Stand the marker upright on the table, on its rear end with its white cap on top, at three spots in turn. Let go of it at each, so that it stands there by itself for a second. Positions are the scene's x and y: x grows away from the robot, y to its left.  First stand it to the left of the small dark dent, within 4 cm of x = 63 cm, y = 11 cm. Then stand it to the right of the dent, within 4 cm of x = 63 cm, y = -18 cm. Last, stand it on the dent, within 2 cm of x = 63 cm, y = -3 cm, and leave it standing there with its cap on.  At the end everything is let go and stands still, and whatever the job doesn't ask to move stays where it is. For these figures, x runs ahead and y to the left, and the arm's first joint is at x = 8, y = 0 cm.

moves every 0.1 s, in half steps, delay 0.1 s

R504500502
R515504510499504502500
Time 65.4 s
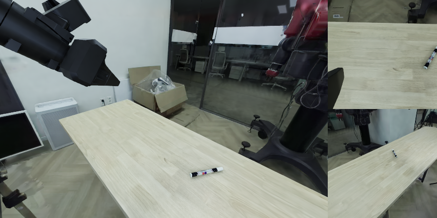C526 R468519324550561562578501437087

R533508519498508504500
R550514530497510505500
R567522536497512505500
R580532540496516507500
R592542544496518509500
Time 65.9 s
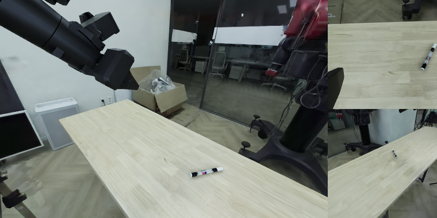C526 R481524332552565556571503430087

R602556547496520509500
R612572545494522508500
R616586540493524510500
R617598534495524511500
R616612527496524509500
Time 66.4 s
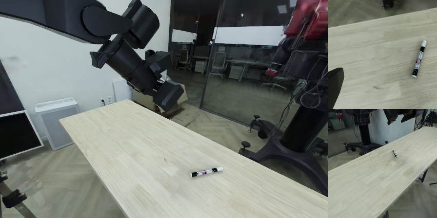C526 R509543342555573541556504417087

R613624521496524509500
R604632512494524508500
R595634503494524508500
R584634493495522506500
R571630489496520507500
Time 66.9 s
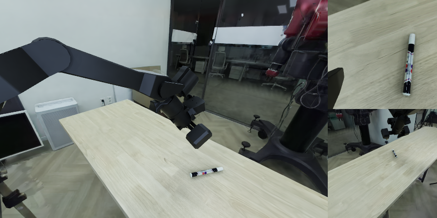C526 R531574344557578526539502408087

R560620483497518505500
R547604481497516505500
R536586482498512504500
R522562487498508504500
R513536493
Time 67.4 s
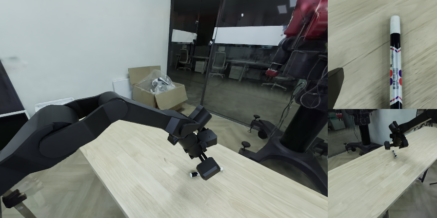C526 R544602339556582516526501403087

R505512498
hold
hold
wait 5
R504510502500502500468
R506522501500502500468
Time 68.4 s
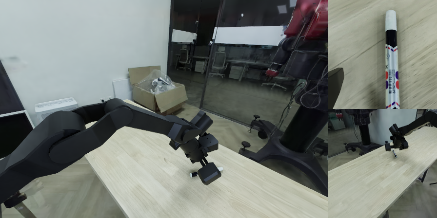C526 R545604339556582515525501403073

R505526503500500500482
R504518502
R506514501498500499481
R506516501498500499477
R506520501499500502492
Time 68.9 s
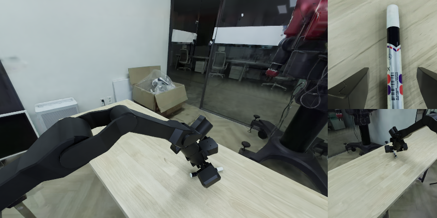C526 R546609339556582515525500403033

R504516502500500500508
R505510503
R504514500
R503508499
R502504501
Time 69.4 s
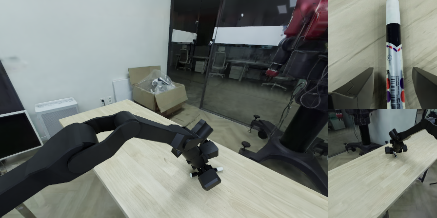C526 R547613339556582514525500403034

R502504501
R502502501500500500475
R500502500499500502475
R499502502500500500487
hold
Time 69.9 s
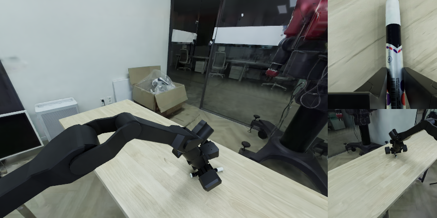C526 R548613339556582514524500403012

R498504499
hold
R498488499499500502505
R498476499
R500470500
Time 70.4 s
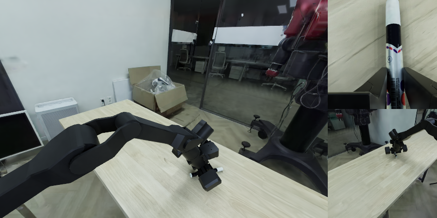C526 R547612339555583514525500403012

R504470502
R502482501
R500492500
R500496500
hold
